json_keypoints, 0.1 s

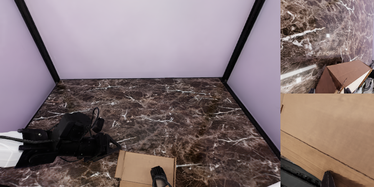R 47 -37 38, 63 32 -71, 30 -94 -15, 0. L 182 102 86, 29 -68 -67, -2 -70 71, 36. Camera -87 1 580, 76 0 -65, 0 -100 -1
{"right": {"points": [-29.4, -74.8, 122.8, 43.6, -27.5, 39.6, 49.6, -46.3, 36.6]}, "left": {"points": [146.6, 183.7, 166.2, 181.2, 82.1, 105.8, 182.2, 121.2, 66.3]}}

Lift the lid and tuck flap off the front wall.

{"right": {"points": [-38.4, -63.3, 124.1, 50.9, -14.5, 59.7, 56.1, -33.4, 55.8]}, "left": {"points": [138.8, 187.8, 145.9, 156.0, 84.7, 82.5, 156.7, 116.8, 48.0]}}
